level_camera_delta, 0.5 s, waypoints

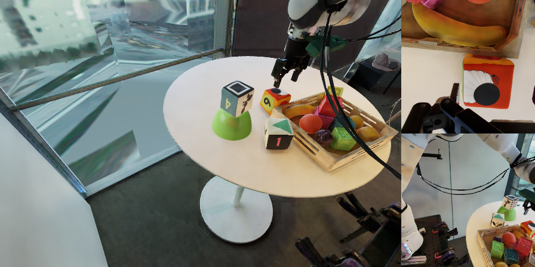R 312 378 629, 0 100 -2, -86 -2 -50, 88. Camera 509, 0 71 70, 100 -1 0

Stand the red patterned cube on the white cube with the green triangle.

R496504512503500499499
